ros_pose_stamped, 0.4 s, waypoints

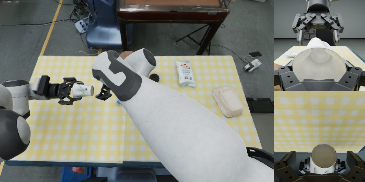R 524 117 233, 1 70 -71, -100 2 1, 85. L 522 209 213, -2 -100 0, -100 2 0, 67. Camera 228 -60 867, 40 -1 -92, -3 -100 0
right_pose: {position: {x: 0.5240, y: 0.1170, z: 0.2333}, orientation: {x: -0.649, y: 0.661, z: 0.268, w: 0.267}}
right_gripper: {position: 0.0849}
left_pose: {position: {x: 0.5219, y: 0.2086, z: 0.2130}, orientation: {x: 0.496, y: -0.506, z: 0.495, w: 0.504}}
left_gripper: {position: 0.0668}

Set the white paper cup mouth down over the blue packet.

right_pose: {position: {x: 0.5198, y: 0.1734, z: 0.1861}, orientation: {x: -0.644, y: 0.663, z: 0.268, w: 0.271}}
left_pose: {position: {x: 0.5231, y: 0.2084, z: 0.2132}, orientation: {x: 0.496, y: -0.506, z: 0.496, w: 0.503}}
left_gripper: {position: 0.0663}
